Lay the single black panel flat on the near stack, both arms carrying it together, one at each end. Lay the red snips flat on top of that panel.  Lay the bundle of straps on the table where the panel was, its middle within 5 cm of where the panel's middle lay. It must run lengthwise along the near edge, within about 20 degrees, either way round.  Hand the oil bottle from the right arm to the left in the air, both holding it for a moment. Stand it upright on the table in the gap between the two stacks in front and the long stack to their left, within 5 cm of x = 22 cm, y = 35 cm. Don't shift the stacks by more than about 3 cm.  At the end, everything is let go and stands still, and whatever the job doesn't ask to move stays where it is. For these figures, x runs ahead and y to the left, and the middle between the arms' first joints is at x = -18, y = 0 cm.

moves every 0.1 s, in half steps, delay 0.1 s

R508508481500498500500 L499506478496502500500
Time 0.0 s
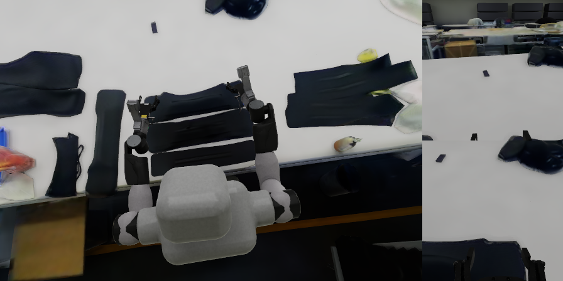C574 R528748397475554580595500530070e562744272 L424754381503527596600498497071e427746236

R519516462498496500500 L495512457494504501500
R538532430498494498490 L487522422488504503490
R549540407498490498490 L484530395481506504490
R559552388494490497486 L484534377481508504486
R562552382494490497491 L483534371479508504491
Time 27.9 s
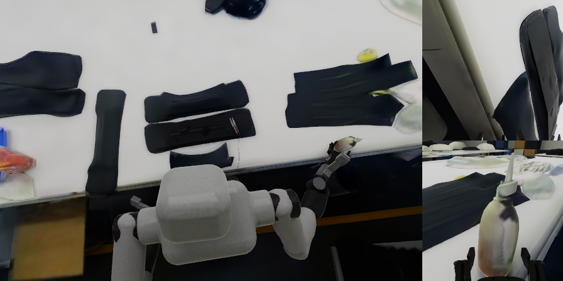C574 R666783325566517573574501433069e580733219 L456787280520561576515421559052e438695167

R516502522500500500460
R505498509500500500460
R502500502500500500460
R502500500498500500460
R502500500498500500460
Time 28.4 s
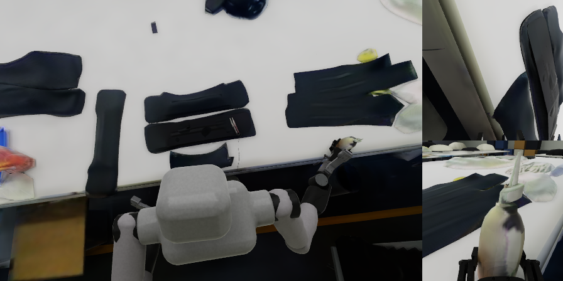C574 R669783329566517573574501433058e582734224 L456787280520561576515421559052e438695167

hold
hold
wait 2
R496478502 L496492502506502503500
R491458505 L494484503512502503500
R472420515502496498490 L490480503518504504508
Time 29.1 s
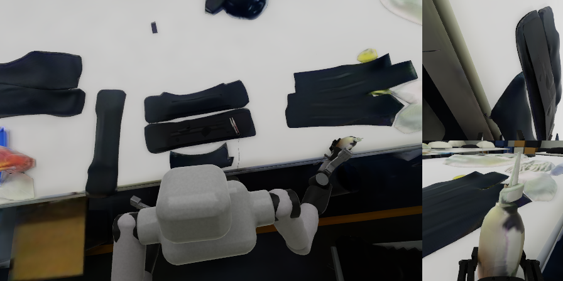C574 R668781329566519573574500433058e582733222 L455785281520559578516419556052e437694167

R455398519502494498490 L486476502523506507508
R422410529504486498490 L483470504527510509510
R397436536504478498490 L483468506529510511506
R377468540500472500490 L484468514529512513507
R368482541500470500490 L488470521528514515505
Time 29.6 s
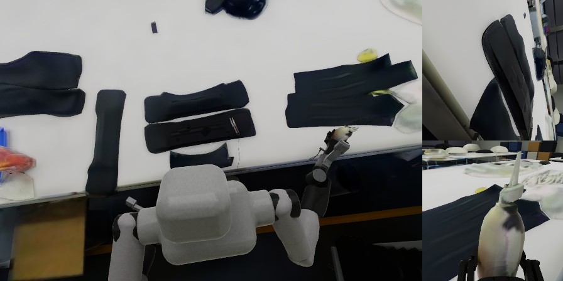C574 R650763336557517580582500442058e581728213 L452776283522539589526409534065e434693167

R366490543502470502490e478502485 L490474535528516521500
R366490543502470502490e479506491 L493482543523518527500
R368486543502472500490 L496482550521518529500
R366484545502470500490 L498482552521520529500
R366488545502470502490 L498484554519520528500
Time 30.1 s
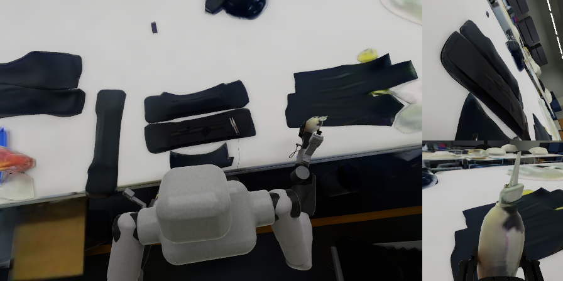C574 R616761347534518593594499466058e578727210 L451770293530526592549413508069e428700171

R366486545502470500490 L498486554519518528500
R364484544502468500490 L500484554521518529500
R362484542504468502490 L500484554521518529500
R363484536504468500490e495520524 L501480557519518530500
R361484532502468500490e493522525 L503478557519518530500
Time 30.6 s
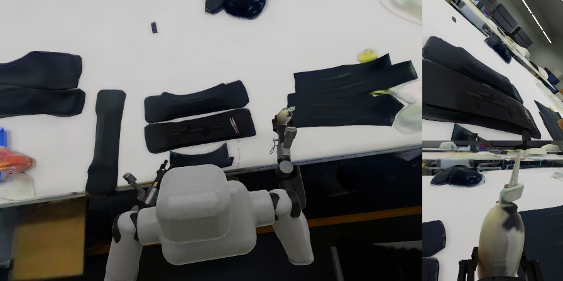C574 R581760357507518598600500493058e580729213 L451767306540520590570430484069e421711178

R362484526502470502490 L505470557521516531500
R358484524504470502490 L505468557519516530500
R357486517504470502490 L509462557519514530500
R357488513504470502490 L511458560520514533500
R358488508502470500490 L515452560520514533500
